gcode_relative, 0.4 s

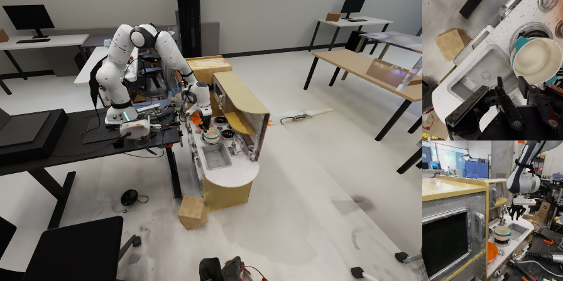R 544 -226 169, 5 -2 -100, 64 77 2, 32. Camera 339 -1246 999, 17 72 -67, 97 -23 0

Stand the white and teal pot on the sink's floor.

G91 G1 X0.2 Y0.3 Z-0.4 A0.1 B-0.1 C0.2 S32.3
